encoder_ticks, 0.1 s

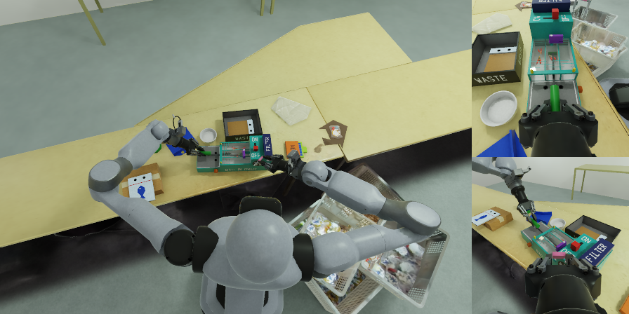R joints 19 21 -64 126 83 -27 1, 449 -43 199, 48 65 -58, 80 -60 -1, 30. L joints 147 31 -91 -74 -51 -2 59, 521 248 88, 5 -63 -78, -100 -9 1, 20. Camera -95 41 1249, 46 3 -89, 6 -100 0
2264,2291,1324,3481,2994,1737,2065,30,3718,2395,1008,1204,1463,2028,2720,20

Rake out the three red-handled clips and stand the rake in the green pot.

2264,2291,1324,3481,2994,1737,2065,0,3718,2370,1014,1247,1470,1985,2760,0
